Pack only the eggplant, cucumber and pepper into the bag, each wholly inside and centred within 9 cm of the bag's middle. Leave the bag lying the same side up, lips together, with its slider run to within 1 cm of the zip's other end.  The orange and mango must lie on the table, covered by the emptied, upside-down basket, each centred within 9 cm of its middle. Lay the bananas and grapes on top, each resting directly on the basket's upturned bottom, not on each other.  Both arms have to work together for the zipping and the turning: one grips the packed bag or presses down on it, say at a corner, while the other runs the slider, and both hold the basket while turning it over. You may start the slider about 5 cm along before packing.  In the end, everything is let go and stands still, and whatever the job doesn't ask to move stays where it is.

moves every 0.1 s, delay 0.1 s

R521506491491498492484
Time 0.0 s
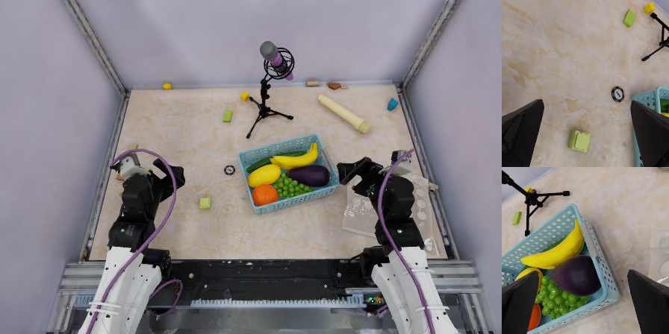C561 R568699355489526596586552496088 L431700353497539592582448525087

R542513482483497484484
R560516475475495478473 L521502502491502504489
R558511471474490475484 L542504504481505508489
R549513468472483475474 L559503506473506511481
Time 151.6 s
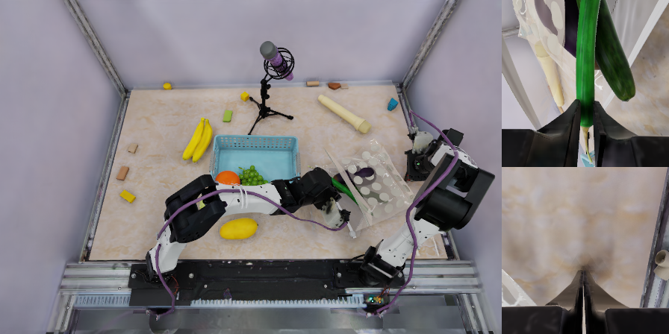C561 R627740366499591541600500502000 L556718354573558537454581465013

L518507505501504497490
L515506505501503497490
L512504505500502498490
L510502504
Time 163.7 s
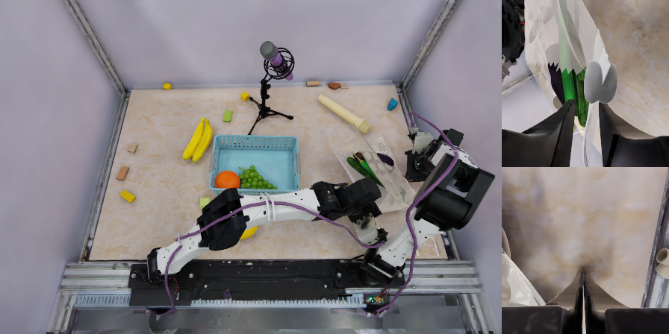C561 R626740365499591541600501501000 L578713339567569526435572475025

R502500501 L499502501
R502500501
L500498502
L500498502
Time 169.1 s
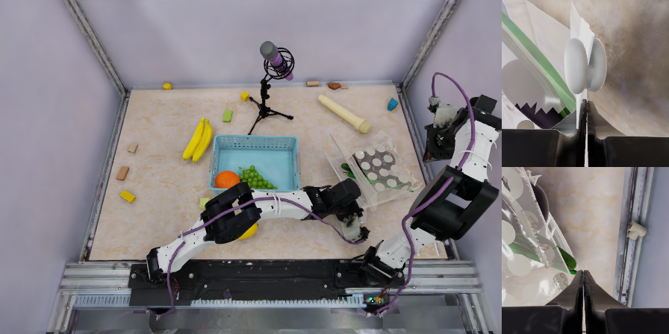C561 R627706366499591541600500501000 L578734347573564523439576480002

R500498501 L518497498503509490500
L518498498503509490500
L517498499504509490500
L516499500504509490500
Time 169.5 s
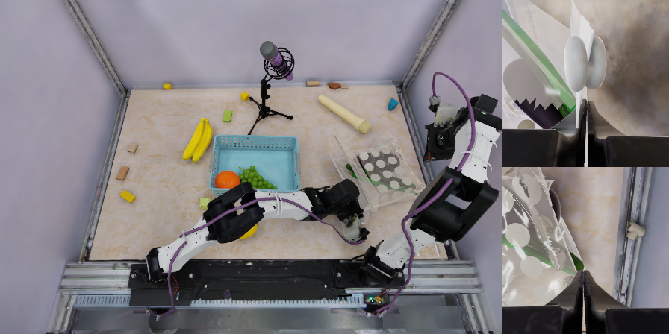C561 R627705366499591542600500501000 L581735346577561520442580484002

L515499500504508491500
L512499499503507492500
L508498499503506494500
L506498499502505495500
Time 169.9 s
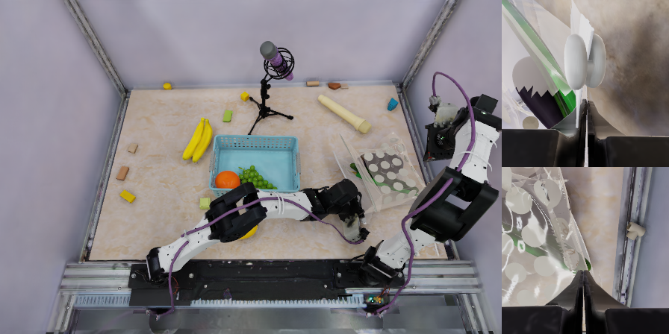C561 R627705366499591542600500501000 L583735347580557518445582487002

L505498499502504496500
L505497499502504496500
L505497499502503497500
L504497499502503497500
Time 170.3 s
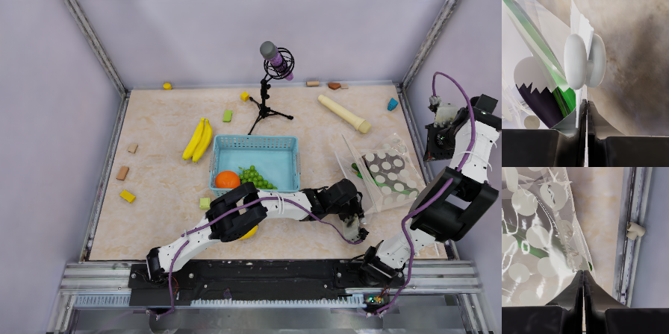C561 R627705366499591542600500501000 L584735346582555516446583488002

L503497499
L502497500
L501497501
L501497501
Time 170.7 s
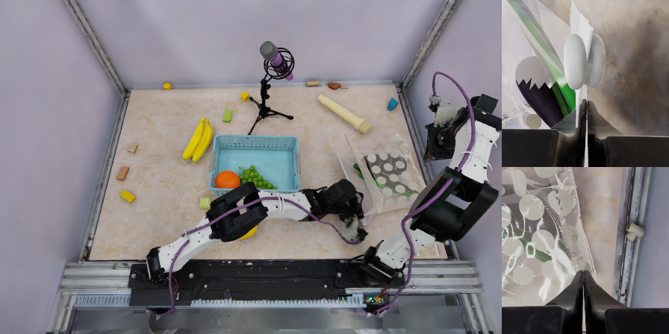C561 R627705366500591542600500501000 L585736346583554515447584490002

L500497501
L500497501
L500497501
L500497502
L500497501
L500497501
L500497501
L500497501
L500497501
L500497501
L500498501
L500497501
L500498501
L500498501
L500498501
L500498501
R484501497 L500497501500499500519
R469501495 L500496500500499500519
R456503493 L500496500500499500535
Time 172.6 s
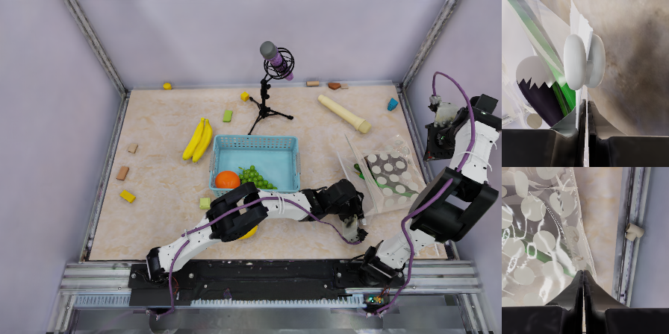C561 R624705365499590543600500502000 L585735346583553515447585491019

R450503492 L500496499499500500520
R454506492498503500500 L500496500499500500513
R456509492497505500500 L500496499
R473509494497506500500 L488496497
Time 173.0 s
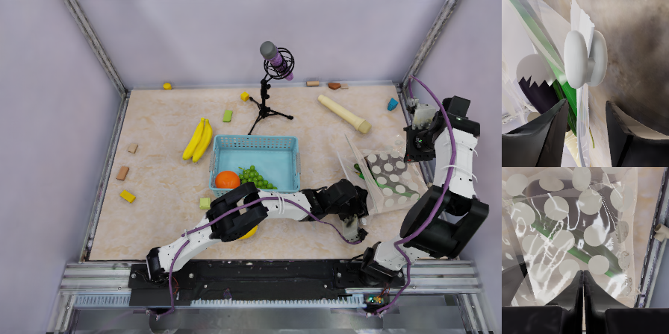C561 R607704363498590544600500506000 L585735346583553516447585491038

R488509496497506500500 L475495496
R487510494498506499500 L463488496
R476514490497505499500 L459479498
R462516485497504499500 L461464502
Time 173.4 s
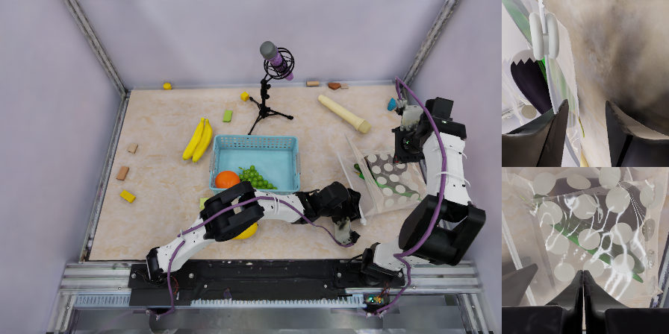C561 R601705362498590543600500504000 L575736345582555516446583490038

R457514486498504499500 L464451503
R464520489499505499500 L478456497489494496500
R471527492498507499500 L490467490478487494500
R481535495498507499500 L498486482468482495500
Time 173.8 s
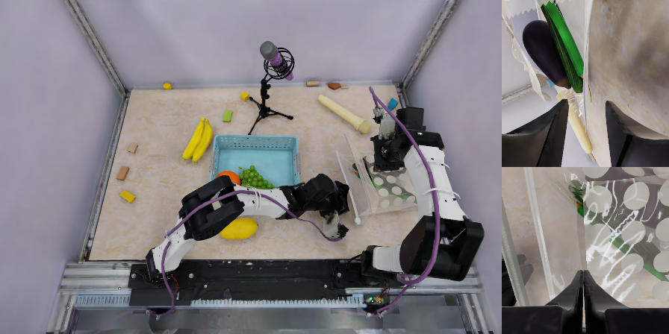C561 R586709357496590543600501507000 L567722347584551519451586485038

R487538498498507499500 L498501479461478497500
R495537500499506498500 L500501476459476497500
R500535503500505498500 L502496477458474495500
R503535504501504498500 L501493479458473495500
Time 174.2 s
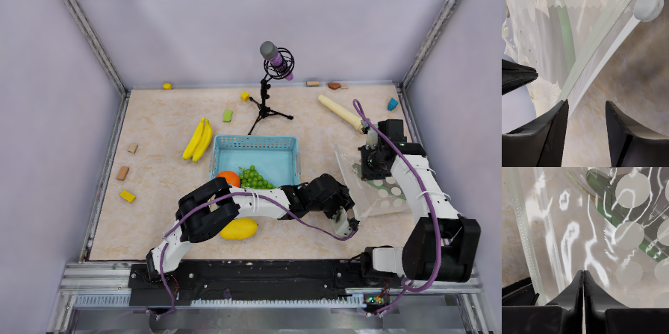C561 R582718356497591542600501505000 L567723342582554519461576448038

R503537503500504498500 L502491479458472494500
R503529503499503498500 L501492478457472494495
R503521503499503498500 L500494477457472495495
R508498505499502498500 L499496477457472496495
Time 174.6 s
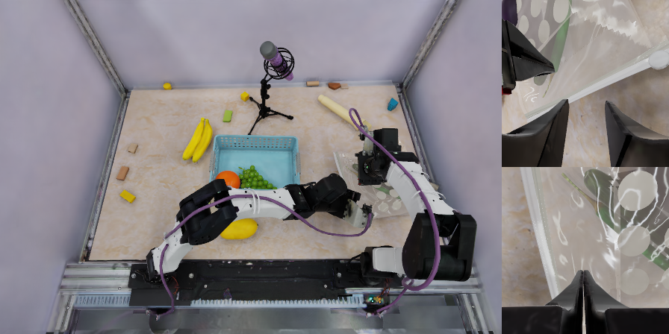C561 R581725357498590544600501504000 L569721338581555519483554417034

R513481504498502498500 L499496477457472496500
R525474505492502498514 L500498476457473496500
R536470508488502498513 L499501475457473496500
R548484507479501499533 L501507471466479498500
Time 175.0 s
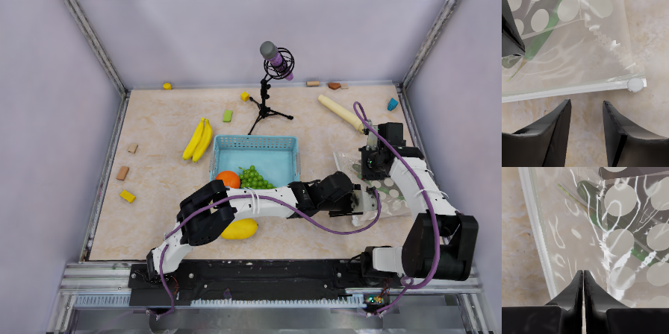C561 R587716361501589545600499500013 L569719334580557519509521403032

R553501499470499500522 L503512468475485499500
R553510494465497501537 L506517464484491501500
R551510492464496502523 L507523462490494502500
R533516488473495502516 L504523473493496502500
